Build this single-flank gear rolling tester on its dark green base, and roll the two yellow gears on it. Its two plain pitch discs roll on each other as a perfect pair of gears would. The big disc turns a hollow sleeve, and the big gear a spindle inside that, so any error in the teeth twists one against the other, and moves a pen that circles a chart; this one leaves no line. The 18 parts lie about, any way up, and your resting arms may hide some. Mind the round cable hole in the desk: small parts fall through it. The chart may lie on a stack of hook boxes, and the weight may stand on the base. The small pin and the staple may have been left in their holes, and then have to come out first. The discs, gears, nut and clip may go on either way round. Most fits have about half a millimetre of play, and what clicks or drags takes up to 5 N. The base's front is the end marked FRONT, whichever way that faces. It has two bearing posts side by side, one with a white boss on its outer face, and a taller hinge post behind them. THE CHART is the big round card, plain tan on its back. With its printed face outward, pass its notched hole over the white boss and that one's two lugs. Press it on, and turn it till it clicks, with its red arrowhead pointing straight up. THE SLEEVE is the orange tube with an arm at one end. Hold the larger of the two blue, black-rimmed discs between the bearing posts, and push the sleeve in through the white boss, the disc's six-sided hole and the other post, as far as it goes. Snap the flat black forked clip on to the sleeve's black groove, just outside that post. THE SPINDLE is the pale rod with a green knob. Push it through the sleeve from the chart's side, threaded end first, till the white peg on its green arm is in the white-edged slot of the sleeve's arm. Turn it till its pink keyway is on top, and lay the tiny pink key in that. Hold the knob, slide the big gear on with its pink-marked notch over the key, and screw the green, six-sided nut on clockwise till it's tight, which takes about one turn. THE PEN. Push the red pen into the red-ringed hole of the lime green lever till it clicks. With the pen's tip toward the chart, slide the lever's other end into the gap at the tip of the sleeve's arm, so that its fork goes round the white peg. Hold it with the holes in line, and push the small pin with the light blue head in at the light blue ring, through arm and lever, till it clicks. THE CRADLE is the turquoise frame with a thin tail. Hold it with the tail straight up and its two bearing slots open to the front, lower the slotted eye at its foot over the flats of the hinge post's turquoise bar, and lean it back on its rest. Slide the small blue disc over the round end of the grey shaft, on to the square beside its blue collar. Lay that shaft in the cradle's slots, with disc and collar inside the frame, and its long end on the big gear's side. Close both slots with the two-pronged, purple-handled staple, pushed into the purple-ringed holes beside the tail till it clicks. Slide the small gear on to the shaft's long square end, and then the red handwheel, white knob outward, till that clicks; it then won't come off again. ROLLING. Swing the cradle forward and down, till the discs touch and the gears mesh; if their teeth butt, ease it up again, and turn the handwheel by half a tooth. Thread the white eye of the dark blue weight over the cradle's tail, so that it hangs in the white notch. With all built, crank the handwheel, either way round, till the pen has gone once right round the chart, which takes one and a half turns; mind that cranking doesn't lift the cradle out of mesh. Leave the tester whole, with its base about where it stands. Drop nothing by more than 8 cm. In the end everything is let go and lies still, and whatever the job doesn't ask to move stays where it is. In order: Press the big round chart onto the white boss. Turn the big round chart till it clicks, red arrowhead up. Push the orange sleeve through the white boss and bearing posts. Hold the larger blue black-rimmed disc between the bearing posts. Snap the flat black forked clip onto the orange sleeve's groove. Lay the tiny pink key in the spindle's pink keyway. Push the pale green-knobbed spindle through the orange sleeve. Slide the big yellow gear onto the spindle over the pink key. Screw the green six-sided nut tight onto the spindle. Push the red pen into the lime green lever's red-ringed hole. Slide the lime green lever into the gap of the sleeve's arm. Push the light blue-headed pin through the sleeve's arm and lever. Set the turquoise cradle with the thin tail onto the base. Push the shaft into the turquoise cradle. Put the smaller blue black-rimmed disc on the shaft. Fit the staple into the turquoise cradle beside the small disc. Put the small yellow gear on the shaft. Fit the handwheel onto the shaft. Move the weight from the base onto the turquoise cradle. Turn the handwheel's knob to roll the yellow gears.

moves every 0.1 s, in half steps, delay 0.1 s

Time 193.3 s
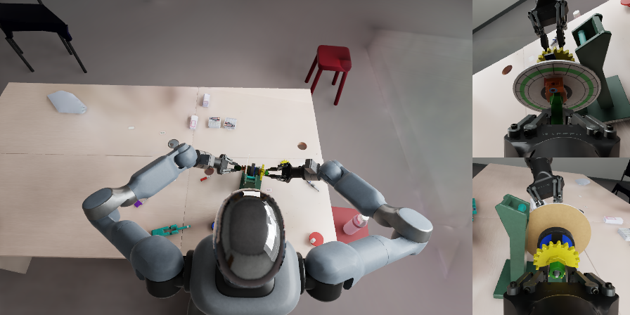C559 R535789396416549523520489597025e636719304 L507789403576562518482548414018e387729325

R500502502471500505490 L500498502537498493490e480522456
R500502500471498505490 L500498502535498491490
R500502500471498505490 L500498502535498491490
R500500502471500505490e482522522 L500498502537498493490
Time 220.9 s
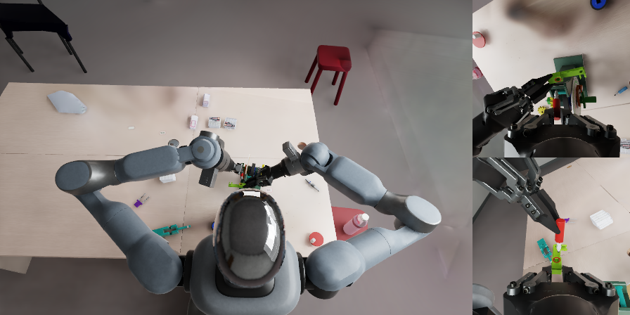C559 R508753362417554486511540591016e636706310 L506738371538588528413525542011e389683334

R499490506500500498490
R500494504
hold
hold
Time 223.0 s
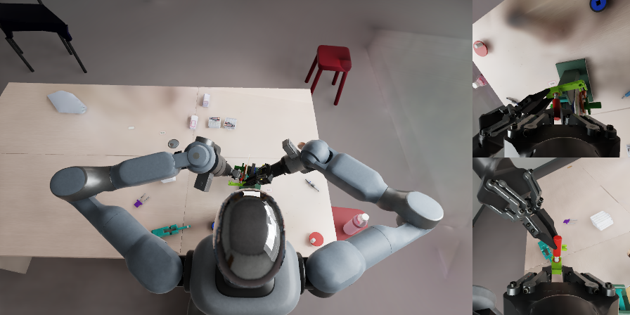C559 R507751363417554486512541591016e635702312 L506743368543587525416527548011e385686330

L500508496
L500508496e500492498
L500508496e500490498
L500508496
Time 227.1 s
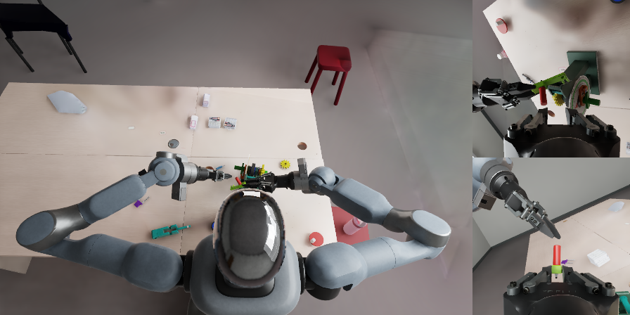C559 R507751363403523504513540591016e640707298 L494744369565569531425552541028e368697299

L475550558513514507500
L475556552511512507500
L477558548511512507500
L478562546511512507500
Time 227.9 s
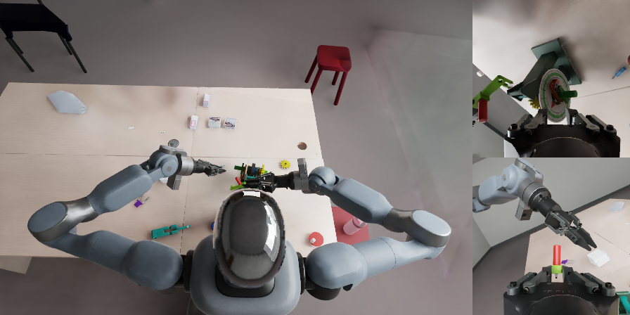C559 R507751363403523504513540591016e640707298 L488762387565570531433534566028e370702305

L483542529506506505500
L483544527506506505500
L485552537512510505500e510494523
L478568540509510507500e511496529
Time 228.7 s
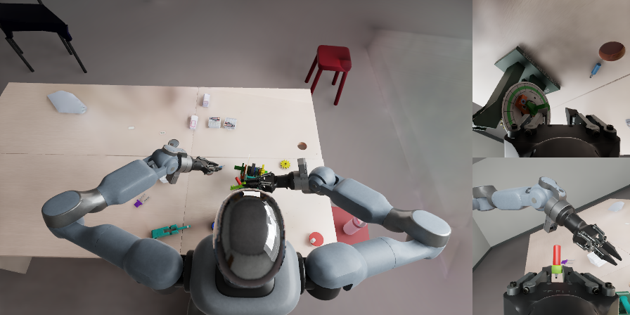C559 R507751363403523504513540591016e640707298 L483781400564570531441519579028e374703313

L481544528506504505500
L479546526505504507500
L483554535509510507500
L479566536509510507500
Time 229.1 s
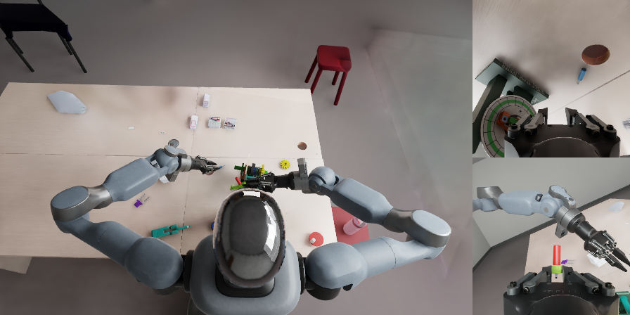C559 R507751363403523504513540591016e640707298 L481790406564570532446511583028e376706318

L479548528506506505500
L484538523504504504500
L486536523506504505500
L486536517504504504500
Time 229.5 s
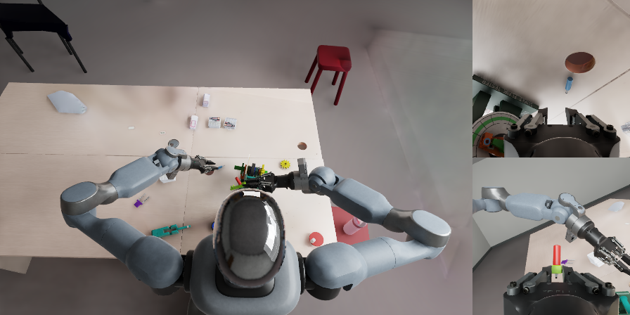C559 R507751363403523504513540591016e640707298 L478799411564570532451505587028e379708322

L487530515504504504500
L489524513
L491522509502502502500
L491518507
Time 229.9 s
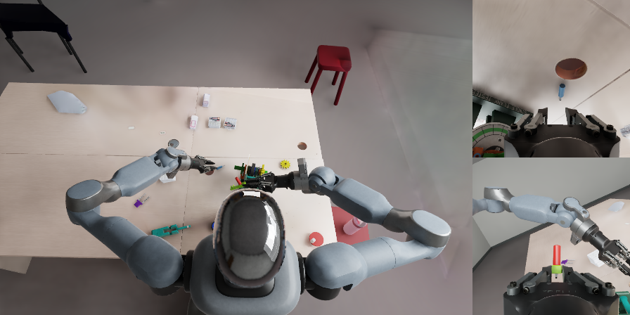C559 R507751363403523504513540591016e640707298 L477803414564570532453502588028e381710325

L491516507502502502500
L491516507
L493516505502502502500
L493516505
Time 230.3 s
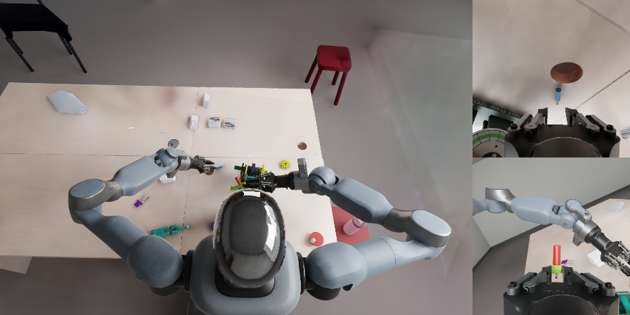C559 R507751363403523504513540591016e640707298 L476806416564570532454501589028e382710326

L494512503
L494508501
L496506500
L496506500
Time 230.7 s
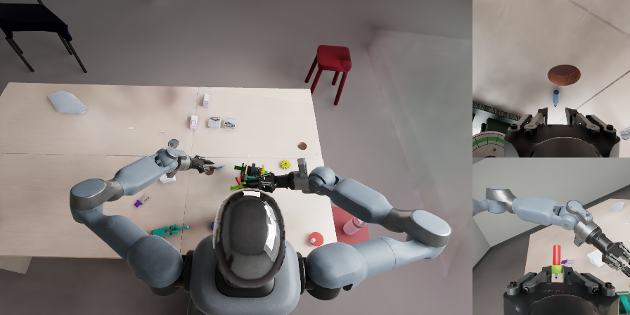C559 R507751363403523504513540591016e640707298 L476807416564570532455500589028e383711326

L496504500
L498502500
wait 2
L504518502
L510530503
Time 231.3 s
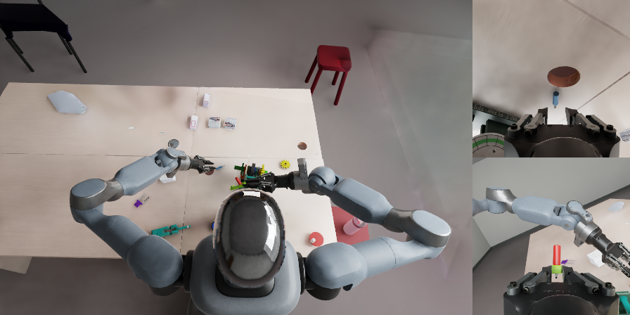C559 R507751363403523504513540591016e640707298 L476808416563570532455500589028e383711327

L508532501
L506524505
L505518507
L507514507
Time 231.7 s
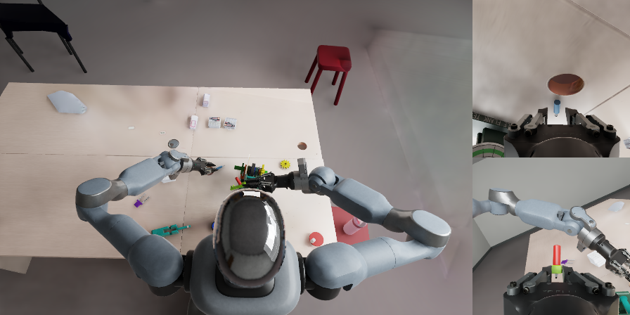C559 R507751363403523504513540591016e640707298 L478813417563570532455500589028e385713329

L506510505
L506508505
L506508505
L506508505
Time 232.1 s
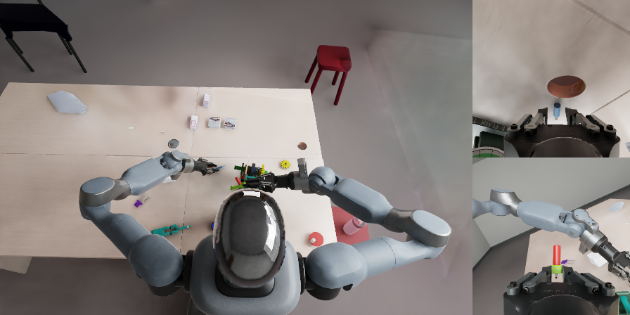C559 R507751363403523504513540591016e640707298 L479815418563571532455500589028e386715330

L506508505
L504506502500500502472
L502502500500500502472
L500500500500498500482
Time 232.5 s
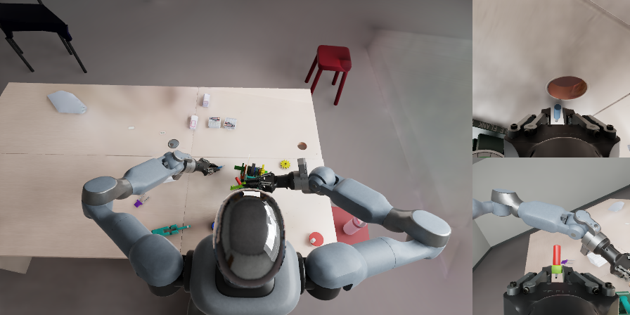C559 R507751363403523504513540591016e640707298 L480817418563571532455500589014e388716331

L498500500500498500491
L500498500500500500491
L500498500500500500491
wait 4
R499500512501496484490 L500470498
R498500524503494468490 L502440498500502500491
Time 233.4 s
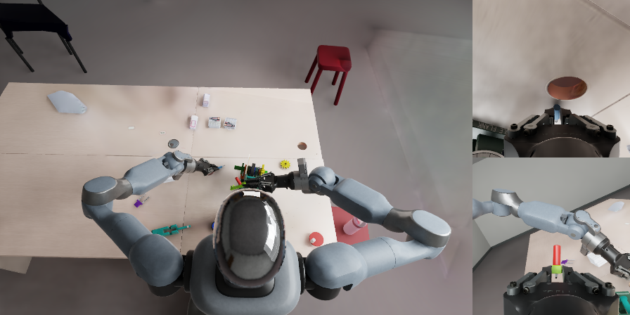C559 R507751363403523504513540591016e640707298 L480817418563571532455500589010e388716331

R496488524504496478490 L506448503
R496492520503496484490 L513450491502512498491
R498506520500494476490 L514444475498520500491
R498500526504494474490 L514432481500518500491
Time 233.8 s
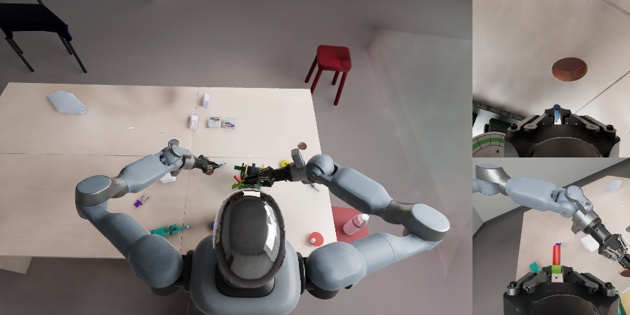C559 R507752367409542500517537591016e638705304 L481806416564571528460501592010e385711330

R497500530504494474490 L516434477500522500491
R497508528503494472490 L519438468500528500491
R496506526504496478490 L516448477500524500491e500488502
R497516530502496474490 L519452472500528498491e505490507
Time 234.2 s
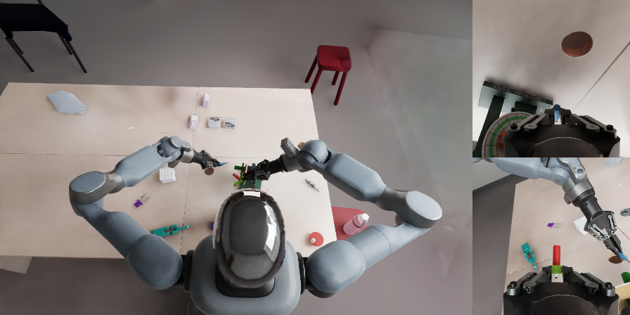C559 R506753371418557497519533593016e635702313 L484794411568572517474501597010e384705330

R499528534501492464490e455420572 L522452462498534498491
R497534536504490462490e438376581 L522460462498536500491
R504542541506492460490 L523474464500536500491
R504546539504494462490 L519490466500532500491
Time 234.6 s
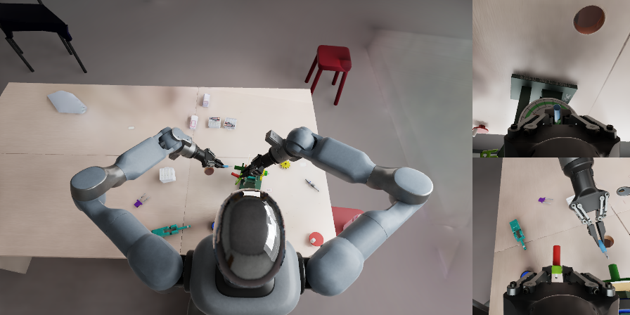C559 R505759377436576493520525595016e624686327 L489784401570571497502503600010e387702333

R503546532503496468490e419414555 L515498471498528500491
R503536528502496474490 L512500479498522502491
R504530522502496480490 L505502492500510502491
R503526516501498484490
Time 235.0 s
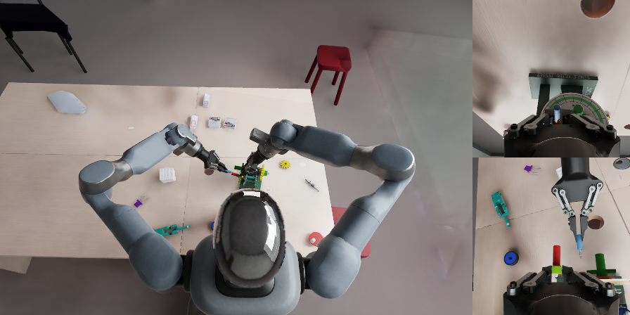C559 R505767382453588492521520596016e610671338 L492784395568571483520504598010e391701338

R503522512501498488490e452460518
R501516512501498490490e455460514
R503512512501500490490
R501510510501500492490
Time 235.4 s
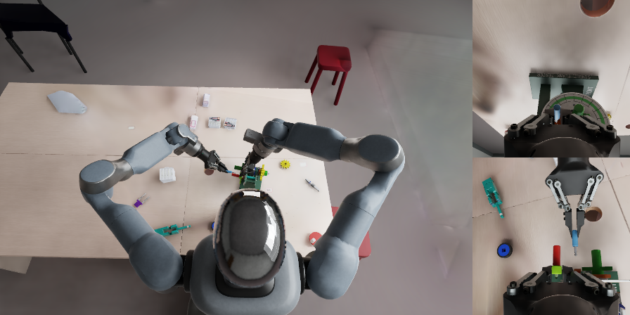C559 R506772384461592492521518596016e601664341 L492784395568571483520504598010e391701338

R501510508501498494490e463468507
R501512508501498494490e455460506
R505510511503500492490
R503506508
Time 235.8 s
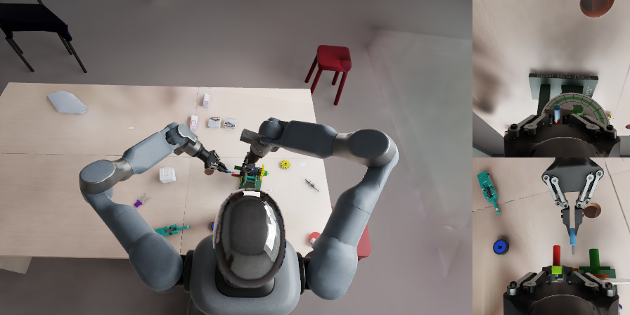C559 R506774385465593492521516596016e594659343 L492784395568571483520504598010e391701338

R500504504e476480500
Re478480500
R504500504
R502500504
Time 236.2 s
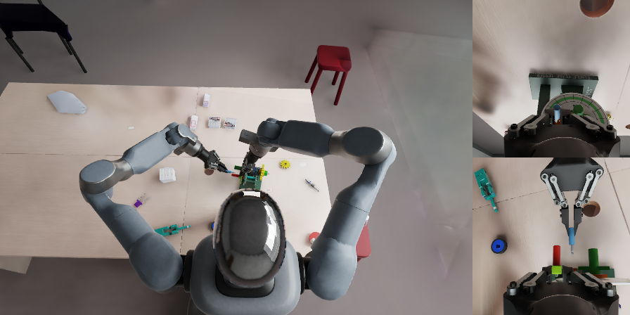C559 R505774386466594492521516597016e591657343 L492784395568571483520504598010e391701338

hold
hold
hold
hold
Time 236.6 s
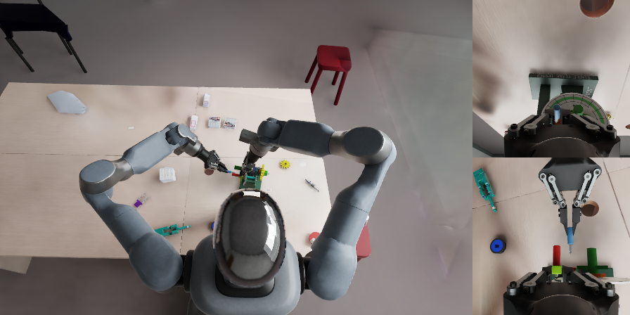C559 R506774386467594492521515596016e591656343 L492784395568571483520504598010e391702338

hold
R500502502500498498490 L508506501502500498491
R501504506502496498490 L514514499506502497491
R504502504e470472495 L518518496506502497491
R506502501e465464493 L521518492504502496491
R508498501 L519516494504502496491
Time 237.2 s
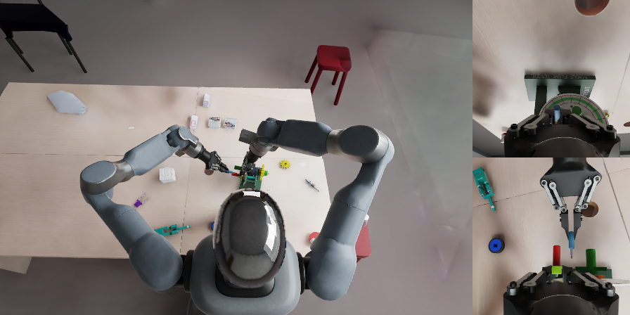C559 R506775387467594493520514597016e588654343 L494786396569571486521499598010e391703338

R506500499 L517514494504502496491
L515512493
Re474478496 L509506495
R502500502e468476495 L506500497
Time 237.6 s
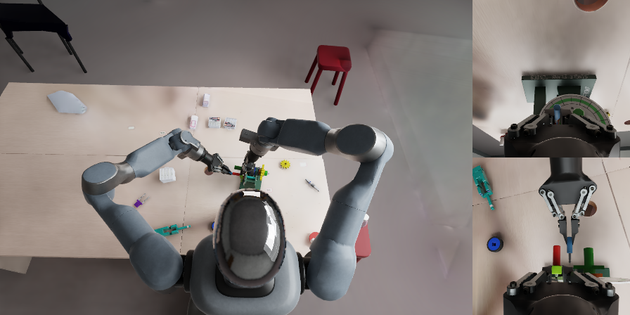C559 R506775387467594493520514597016e585651342 L497789395570570487521497598010e392704338

R503500506 L504500498
R503502510 L504500498
R503502512 L504500498
R501502510 L502500496
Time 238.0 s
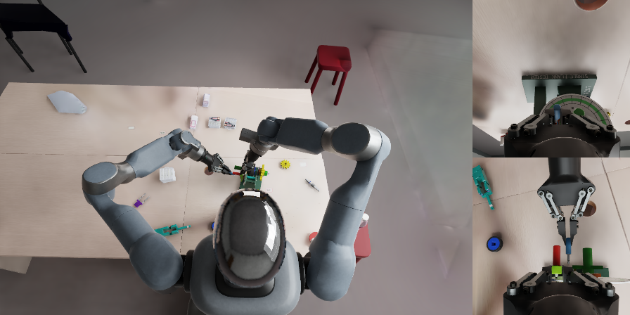C559 R507774388467594493520514597016e582649342 L497789395570570487521497598010e392704338

R499502508
R500502504e484492501
Re486492499
hold
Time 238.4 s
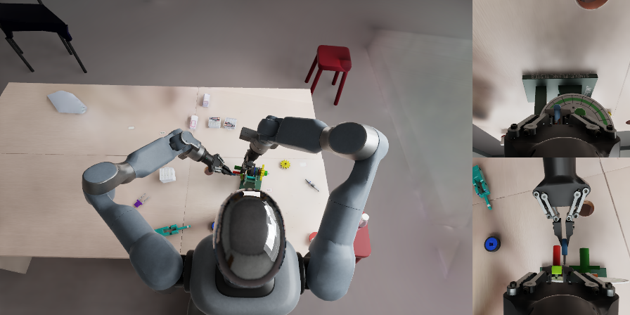C559 R507775390468594493520514597016e581649342 L497789395571570487522497598010e392704338

hold
hold
R500500502
R501500506
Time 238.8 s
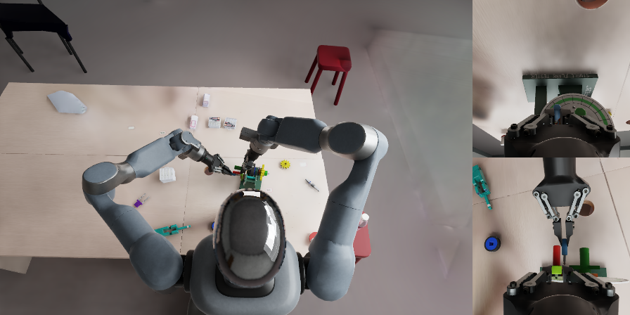C559 R507775389468594493520514597016e580649342 L497789394571570487522497598010e392704338

R501500508502502500490
R501502508
R501502508
R501502506
